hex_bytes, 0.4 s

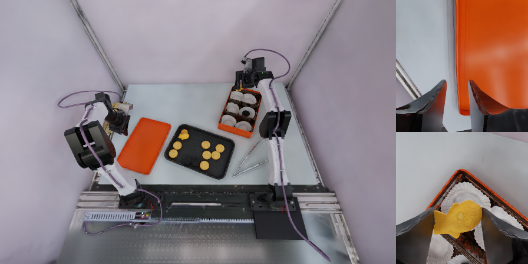R 234 745 761, -31 68 66, 94 14 31, 55. L -422 771 459, 8 97 24, 96 -1 -30, 28. Camera 857, -2 86 51, 100 3 0

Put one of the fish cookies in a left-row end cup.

6ED83A8ED8017EE805721800800800800800800ACB
